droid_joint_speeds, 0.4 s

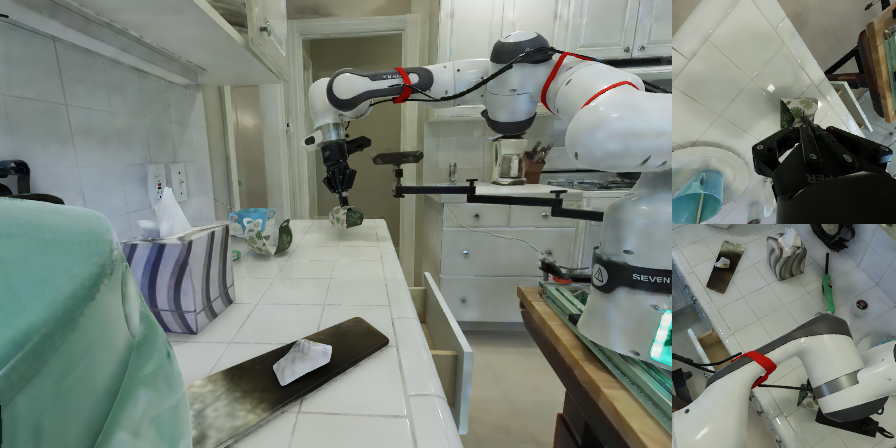R joints -85 64 79 -80 -54 83 -56, 509 -381 313, -19 18 -97, -70 66 26, 2. Camera 428 550 450, 11 -97 -21, -99 -11 -2

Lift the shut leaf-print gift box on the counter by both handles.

[-0.28, -0.07, 0.07, -0.32, 0.14, 0.22, 0.74, 1.00]
